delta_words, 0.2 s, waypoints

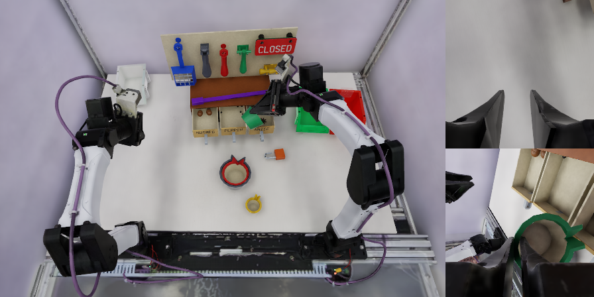R 80 727 546, -88 38 30, 46 84 29, 8. L -291 756 479, 19 71 68, 97 0 -26, 28. Camera 957, -2 87 49, 100 3 0

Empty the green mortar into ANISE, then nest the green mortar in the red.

R left 33 down 15 near 85 tipaway 22 ccw 13 tipright 19 close 8 L right 0 tipaway 0 open 1
